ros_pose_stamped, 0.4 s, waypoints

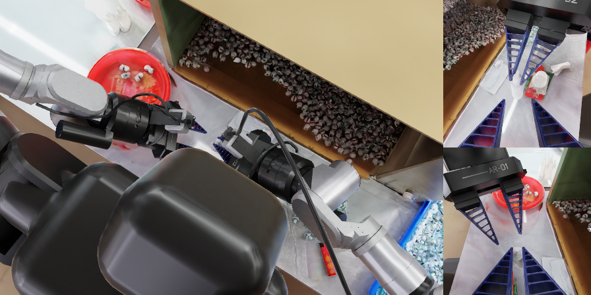R 253 68 123, 1 83 -55, 100 -1 0, 16. L 237 102 112, 33 -74 -59, -91 -42 1, 41. Camera 87 -45 1139, 15 10 -98, 54 -84 0
right_pose: {position: {x: 0.2532, y: 0.0678, z: 0.1227}, orientation: {x: -0.625, y: -0.620, z: -0.336, w: 0.334}}
right_gripper: {position: 0.0156}
left_pose: {position: {x: 0.2372, y: 0.1022, z: 0.1122}, orientation: {x: 0.751, y: -0.480, z: 0.380, w: 0.248}}
left_gripper: {position: 0.0413}

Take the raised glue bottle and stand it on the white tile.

right_pose: {position: {x: 0.2543, y: 0.0679, z: 0.1222}, orientation: {x: -0.625, y: -0.621, z: -0.336, w: 0.332}}
right_gripper: {position: 0.0095}
left_pose: {position: {x: 0.2545, y: 0.0692, z: 0.0856}, orientation: {x: 0.781, y: -0.431, z: 0.396, w: 0.217}}
left_gripper: {position: 0.0415}
